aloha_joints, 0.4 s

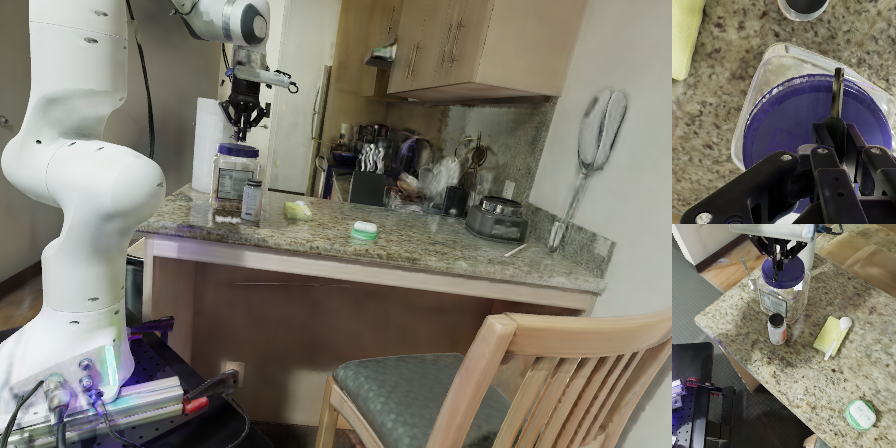R joints 19 -1 11 -104 1 103 -46, 478 282 201, -2 -1 -100, -96 28 1, 14. Camera -219 -652 319, 75 60 -27, 65 -74 16
[0.327, -0.010, 0.199, -1.820, 0.015, 1.794, -0.795, 0.16]

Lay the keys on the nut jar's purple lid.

[0.334, 0.015, 0.205, -1.829, 0.005, 1.845, -0.822, 0.00]
